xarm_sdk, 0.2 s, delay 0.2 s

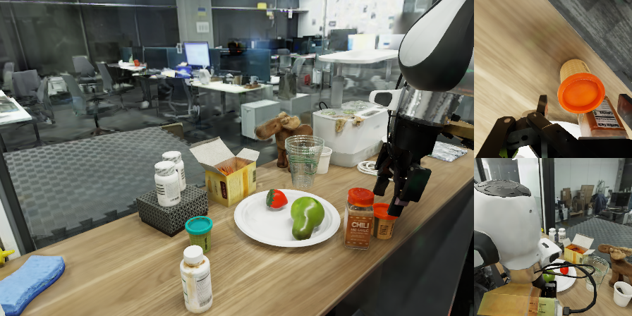R 432 -128 69, 16 15 -98, -60 80 3, 71. Camera 289 432 376, 63 -68 -37, -74 -67 -4
arm.set_servo_cartesian([431.9, -128.2, 69.1, 178.5, 12.7, -143.1])
arm.set_gripper_position(724)

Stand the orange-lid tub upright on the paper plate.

arm.set_servo_cartesian([432.7, -127.9, 50.4, 180.0, 12.4, -143.4])
arm.set_gripper_position(727)
